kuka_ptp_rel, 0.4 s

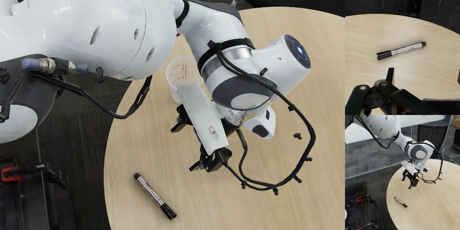R joints 18 44 -12 -95 6 103 -9, 505 59 151, -58 -11 -81, -19 98 0, 89. Camera 413 -234 1114, 9 36 -93, 97 -23 0

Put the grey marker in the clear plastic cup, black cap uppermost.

PTP_REL {A1 -10.46, A2 -0.88, A3 -4.63, A4 -6.43, A5 16.13, A6 5.52, A7 10.71}
GRIP(43.4)
